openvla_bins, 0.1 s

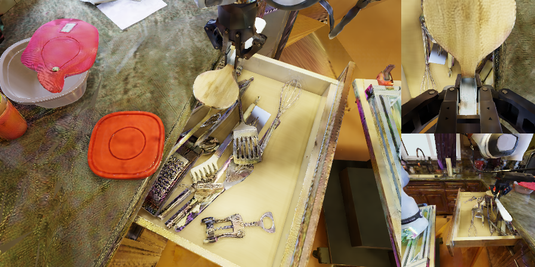R 74 -170 601, 4 49 87, -88 -40 26, 21. Camera 514, 0 -45 -89

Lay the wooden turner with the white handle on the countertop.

120 124 130 128 128 128 0
